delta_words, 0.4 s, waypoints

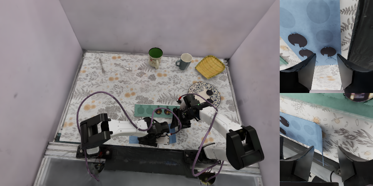R 215 897 251, -43 90 2, 90 43 1, 51. L 23 909 191, 6 100 3, -16 4 -99, 48. Camera 937, 0 88 47, 100 0 0

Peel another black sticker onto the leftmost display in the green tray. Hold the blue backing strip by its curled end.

R left 7 up 2 near 5 tipleft 2 close 1 L left 5 down 3 near 2 tipleft 1 open 1
